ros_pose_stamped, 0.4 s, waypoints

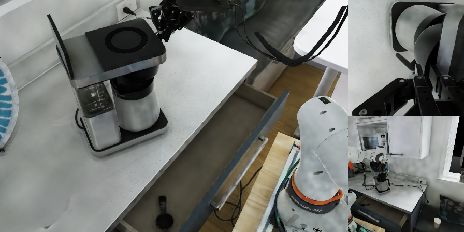R 513 -73 503, 26 22 -94, 50 80 33, 16. Camera 96 567 1057, 33 -56 -76, -86 -51 0
pose: {position: {x: 0.5135, y: -0.0726, z: 0.5028}, orientation: {x: 0.280, y: 0.944, z: 0.145, w: 0.096}}
gripper: {position: 0.0161}

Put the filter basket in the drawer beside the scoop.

pose: {position: {x: 0.5129, y: -0.0713, z: 0.4853}, orientation: {x: 0.292, y: 0.938, z: 0.150, w: 0.109}}
gripper: {position: 0.0160}
